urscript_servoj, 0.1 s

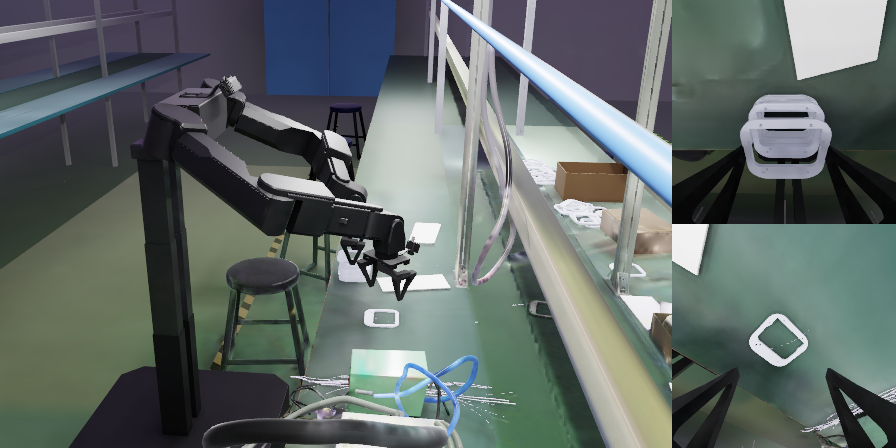R joints -70 36 89 -67 -75 13 73, 525 -243 85, 0 0 -100, 71 -70 0, 99. L joints 64 -10 -91 85 88 75 -68, 427 15 66, -3 2 -100, -1 -100 -2, 87. Camera 560 -1766 809, -10 93 -34, 99 10 0
servoj([-1.2181, 0.6318, 1.5518, -1.1651, -1.3104, 0.2220, 1.2732]) # right
rq_move(3) # right
servoj([1.1236, -0.1775, -1.5857, 1.4851, 1.5355, 1.3055, -1.1863]) # left
rq_move(33) # left

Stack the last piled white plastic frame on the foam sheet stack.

servoj([-1.2147, 0.6303, 1.5508, -1.1588, -1.3186, 0.2275, 1.2750]) # right
rq_move(0) # right
servoj([1.1219, -0.1749, -1.5710, 1.4695, 1.5343, 1.3018, -1.1770]) # left
rq_move(51) # left
